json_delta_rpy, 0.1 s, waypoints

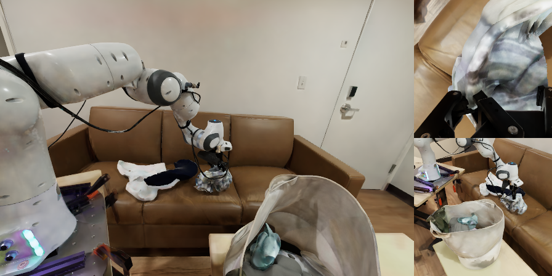R 724 221 162, 18 4 -98, -27 96 -1, 60. Camera 156 -459 722, 53 77 -36, 83 -55 7

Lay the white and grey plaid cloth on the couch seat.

{"arm": {"position": {"x": 12.9, "y": 2.9, "z": -32.4}, "rotation": {"roll": 1.0, "pitch": -1.3, "yaw": -0.7}, "grip": 0.69}}
